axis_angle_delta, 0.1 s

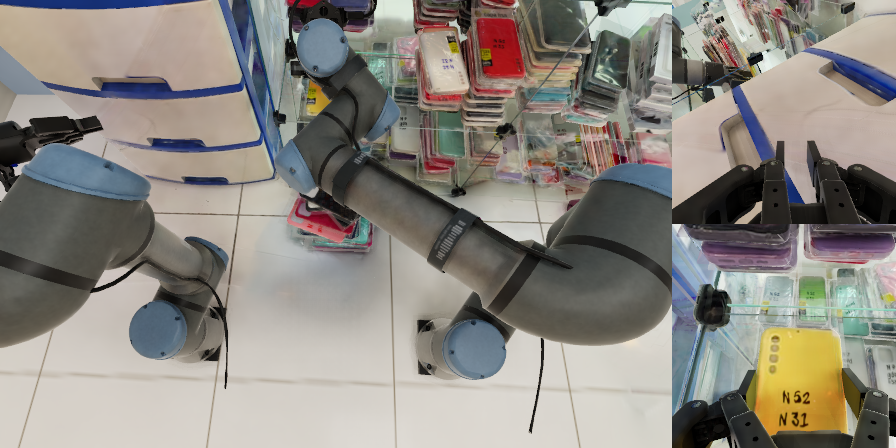R 579 14 315, 59 4 -80, 6 -100 0, 73. L 382 468 359, 54 -80 -26, 26 45 -86, 22. Camera -4 -40 945, 33 1 -94, 6 -100 1

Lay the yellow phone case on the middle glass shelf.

right position: 0.0 0.0 0.0; gripper: 3.9
left position: 0.0 0.0 0.0; rotation: 0.32 -0.95 -0.05 0.1; gripper: 2.2
